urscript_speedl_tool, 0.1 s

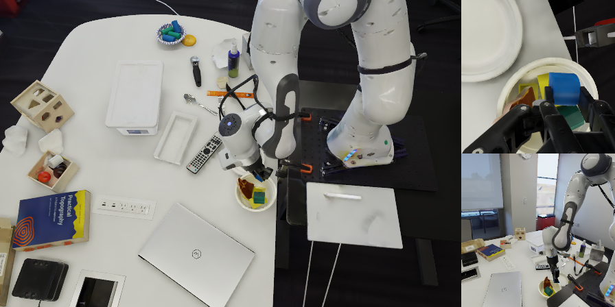R 111 1059 451, 32 95 -2, 81 -29 -51, 31. Camera 1176, 0 89 45, 100 -1 0

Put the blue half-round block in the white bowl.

speedl(in_tool([-0.003, -0.021, 0.071, -0.03, 0.00, 0.00]), a=5)
rq_move(228)
